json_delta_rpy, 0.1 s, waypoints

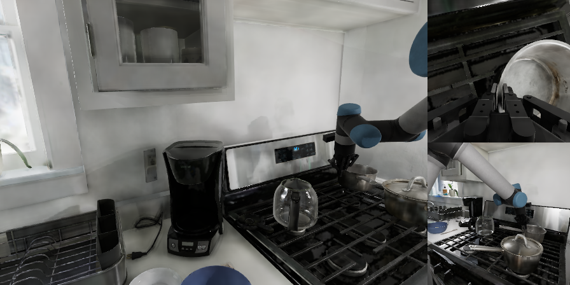R 642 -250 143, 20 -25 -95, -29 -94 19, 7. Camera 28 647 497, 88 -42 -21, -44 -90 -4

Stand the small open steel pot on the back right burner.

{"arm": {"position": {"x": 0.7, "y": -0.4, "z": -16.0}, "rotation": {"roll": -0.1, "pitch": 0.1, "yaw": 0.0}, "grip": 0.00}}
